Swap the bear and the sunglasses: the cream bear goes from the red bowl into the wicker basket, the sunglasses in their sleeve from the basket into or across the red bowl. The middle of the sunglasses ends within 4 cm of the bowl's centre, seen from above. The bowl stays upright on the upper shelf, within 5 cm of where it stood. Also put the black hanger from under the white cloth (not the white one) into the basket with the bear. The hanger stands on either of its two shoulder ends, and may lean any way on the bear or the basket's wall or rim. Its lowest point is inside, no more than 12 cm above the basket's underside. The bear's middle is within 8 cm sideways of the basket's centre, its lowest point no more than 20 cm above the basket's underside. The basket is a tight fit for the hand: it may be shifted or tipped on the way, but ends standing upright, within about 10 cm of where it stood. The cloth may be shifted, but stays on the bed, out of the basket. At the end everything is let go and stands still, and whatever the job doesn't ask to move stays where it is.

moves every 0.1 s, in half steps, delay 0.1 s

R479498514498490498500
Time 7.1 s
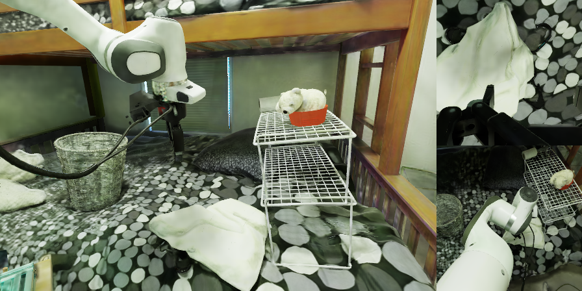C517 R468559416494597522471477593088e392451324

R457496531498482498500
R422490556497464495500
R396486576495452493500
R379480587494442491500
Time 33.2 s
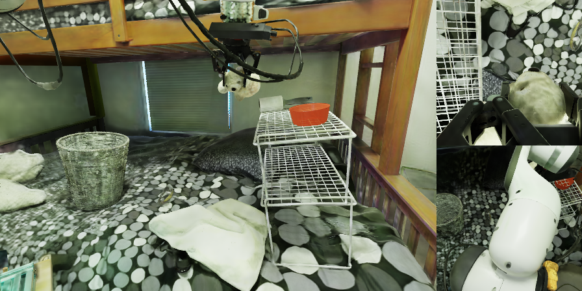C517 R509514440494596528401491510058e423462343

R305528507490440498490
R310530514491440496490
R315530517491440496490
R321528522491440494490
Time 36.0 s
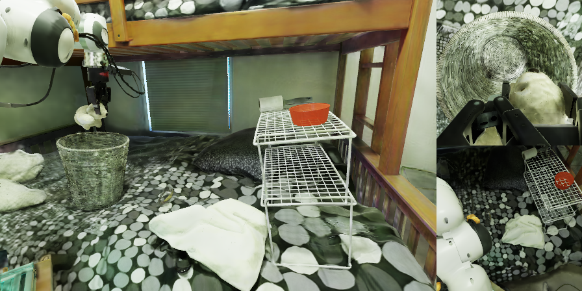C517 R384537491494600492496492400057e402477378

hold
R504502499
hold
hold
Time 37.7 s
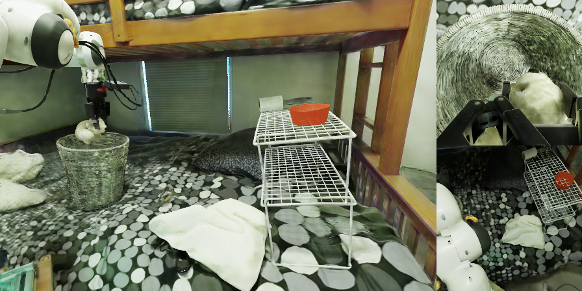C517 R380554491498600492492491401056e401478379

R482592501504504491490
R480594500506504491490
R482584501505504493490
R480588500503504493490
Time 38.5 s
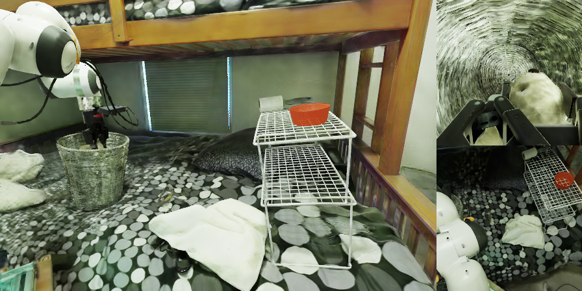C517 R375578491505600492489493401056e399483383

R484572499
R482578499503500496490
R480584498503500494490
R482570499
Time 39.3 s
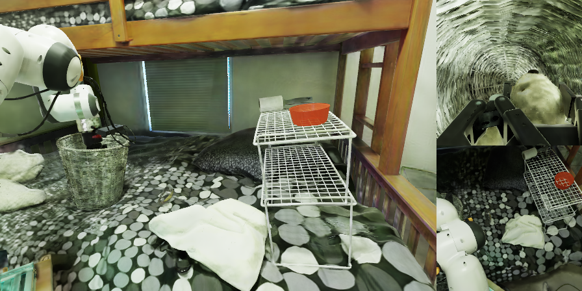C517 R372599490509599492488493401054e397490388

R479548502506500499460
R479542502504500499460
R480538500
R481534502
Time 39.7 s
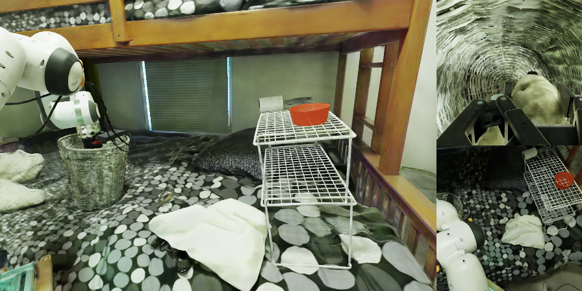C517 R371605490510599492488493401052e397492390

R483528505
R483526505
R483526505
R482528507
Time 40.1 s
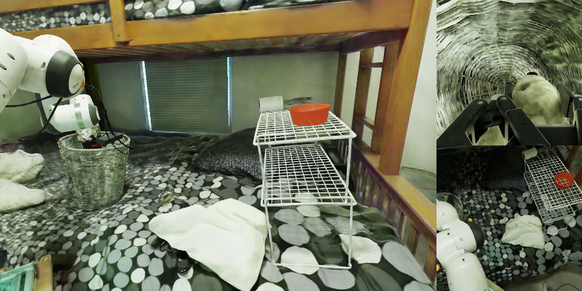C517 R371607490510599492488493401052e397493390

R482524507
R482520507
R482516507506500503490
R482512507506500503490
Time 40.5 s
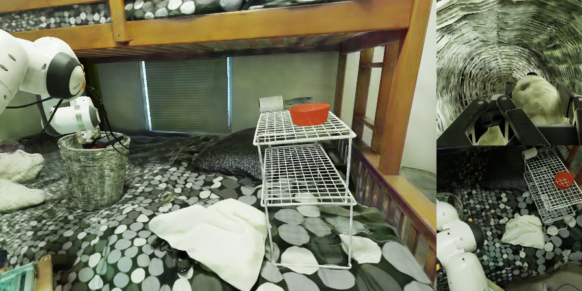C517 R370609490510599492488493401051e396494391

R485510503504500501531
R490506500502500500531
R494502499502500500531
R500498498500500500524
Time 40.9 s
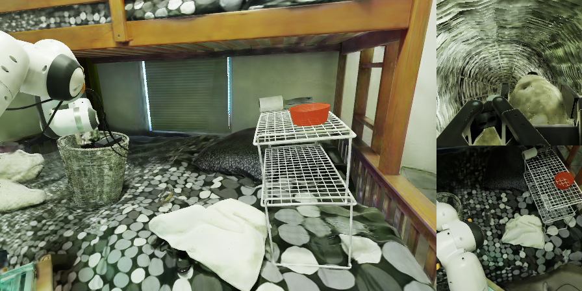C517 R368611491509599494488495401063e396495391

R507496497500500500515
R509496494498500500506
R509496494
R509496494
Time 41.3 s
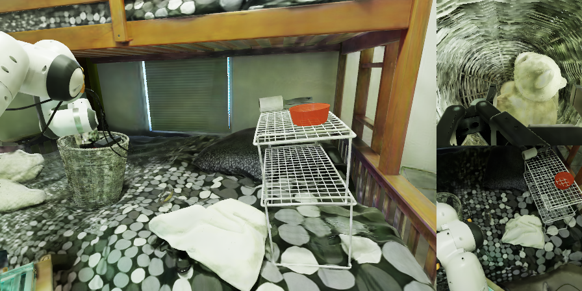C517 R367611491509599494488496401083e396495391

R507496493
R503496494
R501496494
R499496494
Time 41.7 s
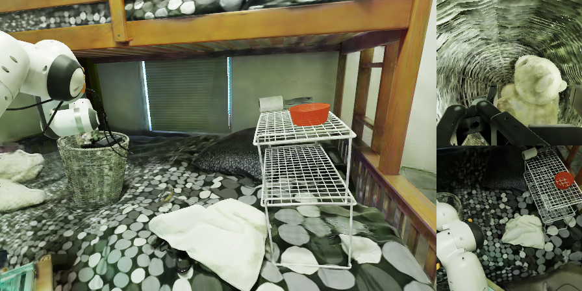C517 R368611491509599494487495401082e396495391

R499496494
R499496496
R501496496
R500496498
hold
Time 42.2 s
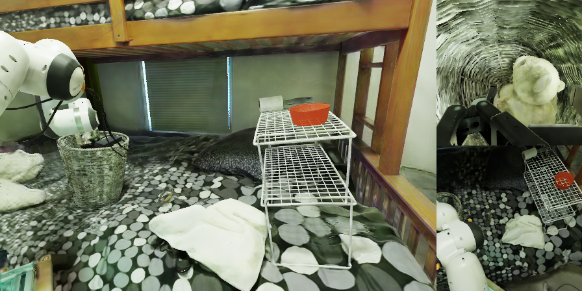C517 R369611491509599494488495401082e396495391

hold
hold
R500474500
R504448499
R510414500
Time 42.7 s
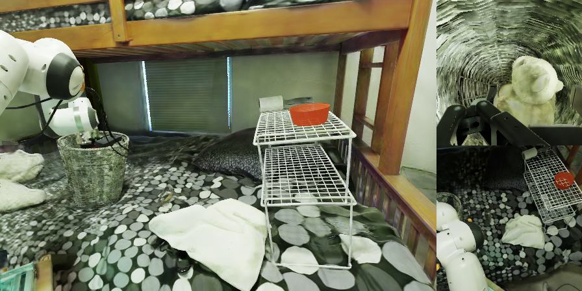C517 R369609490510599494488495401082e396493390

R512388500
R513374498502504502500
R513368498501506504500
R511364498501514504500
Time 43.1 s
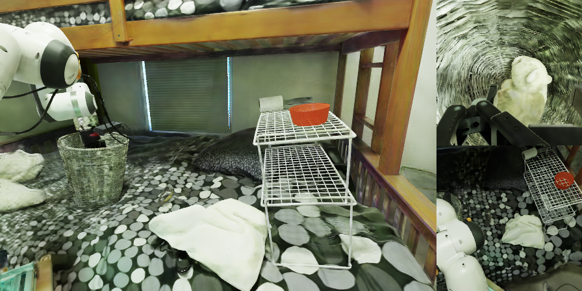C517 R371593491510599494488496401082e397487386

R510362500503520507500
R507356505504534509500
R506350511506548511500
R503352515508558512500
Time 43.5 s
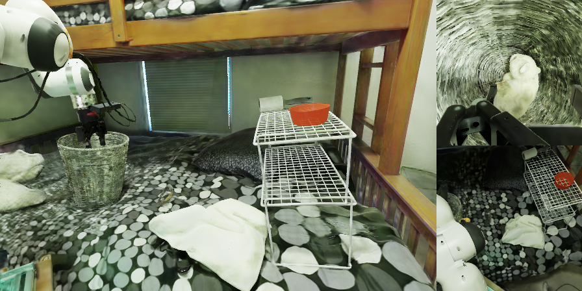C517 R373572490508600495478497402082e397479380

R501356518510564512500
R497386518508556512500
R497412516506546509500
R495452515502530509500
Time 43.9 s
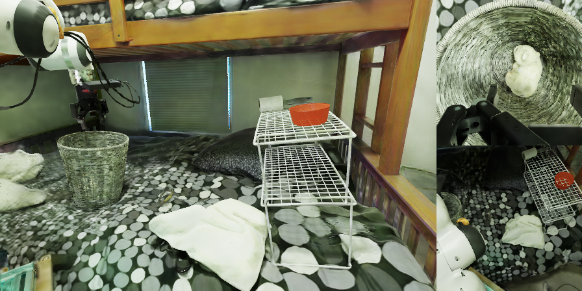C517 R374550491504600498453500412082e396473375

R495482515501520506500
R497498516501512506500
R497504514501510506500
R497504516501508506500
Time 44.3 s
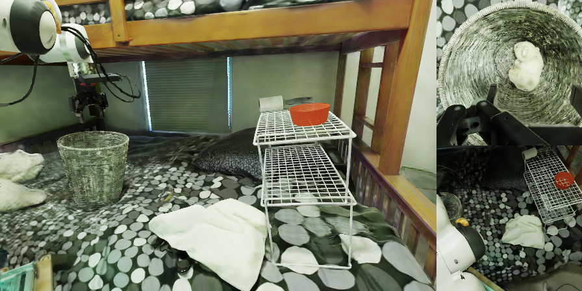C517 R374546491503600499447501415082e396472374

R497504516501508504500
R497502516501506504500
R495502515
R495502513
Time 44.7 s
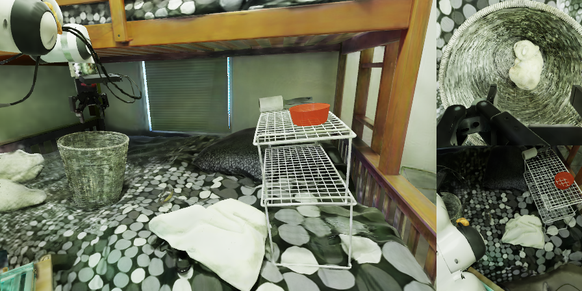C517 R374546492501600499445500417082e396473374

R496502509
R497500506
hold
hold
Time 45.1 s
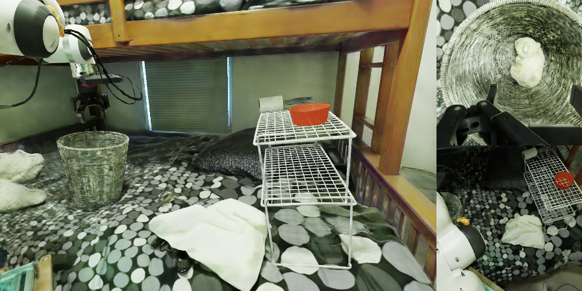C517 R374546493500600499444499417082e396474375

hold
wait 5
R520502494500510500500
R539504487500520500500
R573508479500536500500
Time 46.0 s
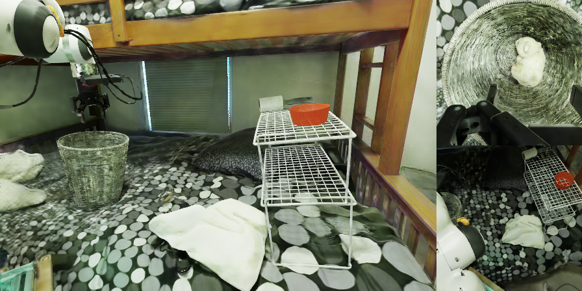C517 R375546493500600499442499418082e396474375

R599510470500548500500
R617512462500556498500
R625514455500560498500
R621522452500562498500
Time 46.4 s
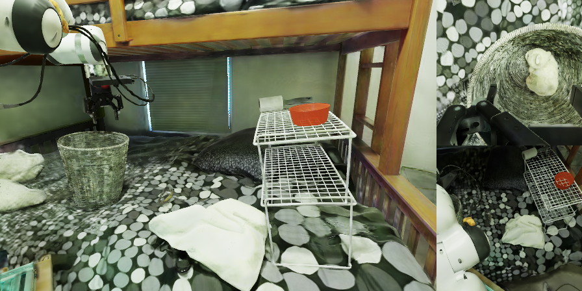C517 R389548492500600498425499434082e399472373

R619528452500562498500
R615548453500562498500
R612562456498562498500
R607590462496560497500
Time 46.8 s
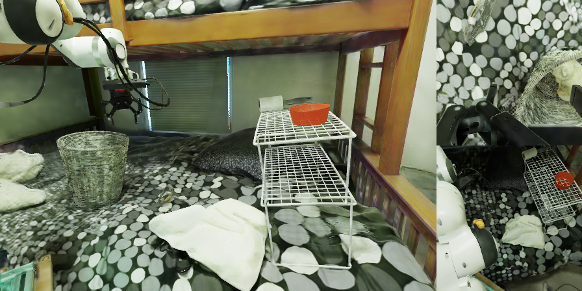C517 R409553488500600498408499462082e404470370

R602608469494558497500
R588630478492554498500
R576646488492548498500
R564658498492542498500
